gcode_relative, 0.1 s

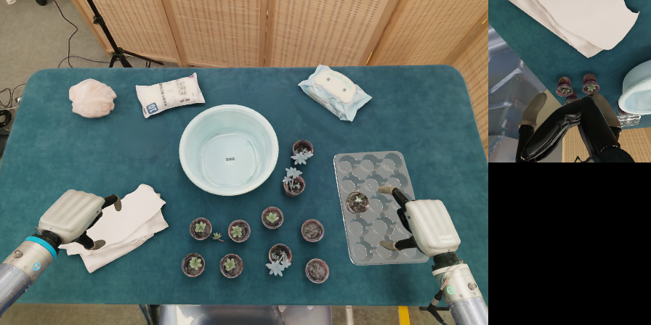R 341 -325 156, 27 63 -72, 94 -1 34, 102, tips -24 72 137, -34 160 141, -29 81 87, -42 78 75, -55 82 61. L 358 271 177, -18 -48 -86, 93 -37 1, 66, tips 33 81 126, 49 137 137, 46 76 89, 53 76 66, 69 76 56. Camera 209 -26 859, 37 0 -93, -6 -100 -2

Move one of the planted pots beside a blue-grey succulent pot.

T2 G91 G1 X0.0 Y2.4 Z0.7 A-0.2 B0.1 C0.2 S73.3
